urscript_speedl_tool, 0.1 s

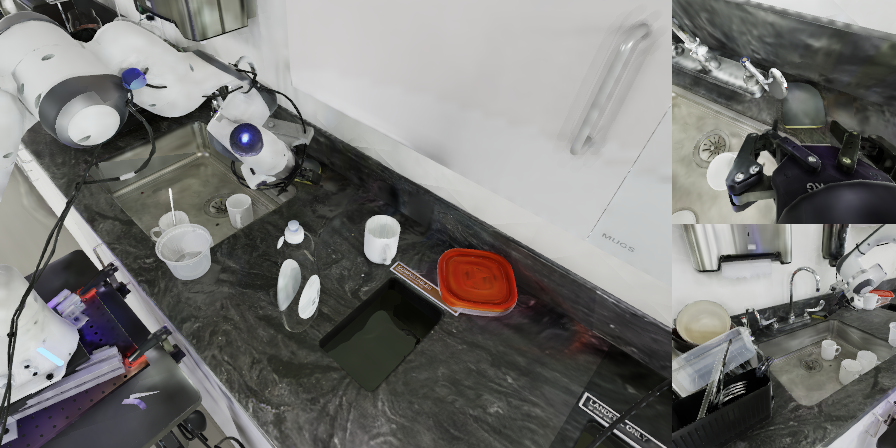R -90 760 937, 25 76 60, 92 0 -39, 84. Camera 924, 1 71 70, 100 -1 0

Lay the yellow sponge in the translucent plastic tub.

speedl(in_tool([-0.004, -0.001, 0.005, 0.00, 0.00, 0.00]), a=5)
rq_move(121)
